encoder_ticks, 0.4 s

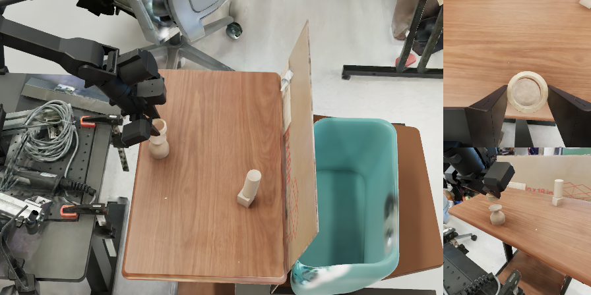R joints 6 94 65 -33 0 0, 393 43 101, 48 6 -87, 11 -99 -1, 37. Camera 610 -819 1195, -5 59 -80, 100 8 0
2117,3112,2789,1677,2044,2049,37

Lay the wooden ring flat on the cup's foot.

2114,3102,2779,1680,2044,2049,32
